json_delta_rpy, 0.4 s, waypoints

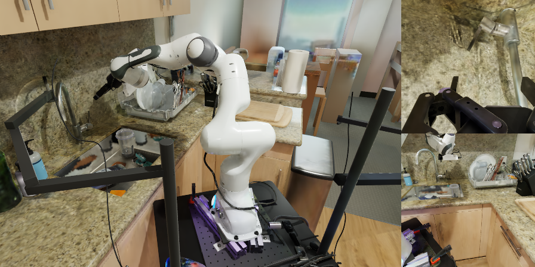R 637 518 396, 25 72 -65, -94 33 0, 88. Camera -659 302 845, 85 -22 -49, -25 -97 1

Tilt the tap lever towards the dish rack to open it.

{"arm": {"position": {"x": 1.3, "y": 2.2, "z": -0.9}, "rotation": {"roll": 0.3, "pitch": 0.1, "yaw": 0.0}, "grip": 1.00}}
